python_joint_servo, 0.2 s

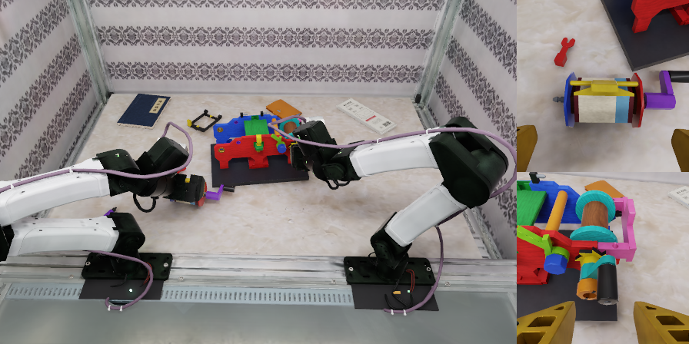R joints 50 68 30 1 35 23, 279 -122 126, 86 12 -50, 14 -99 1, 39. L joints -56 34 26 -45 -29 -34, 170 200 109, 69 -15 -71, -20 -98 1, 92. Camera -534 -14 820, 73 2 -69, 2 -100 0
right.servo_j([0.879, 1.191, 0.524, 0.012, 0.613, 0.409])
right.gripper.move(0.039)
left.servo_j([-0.979, 0.588, 0.449, -0.794, -0.497, -0.590])
left.gripper.move(0.092)

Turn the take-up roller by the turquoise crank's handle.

right.servo_j([0.841, 1.236, 0.525, 0.127, 0.550, 0.364])
right.gripper.move(0.038)
left.gripper.move(0.093)
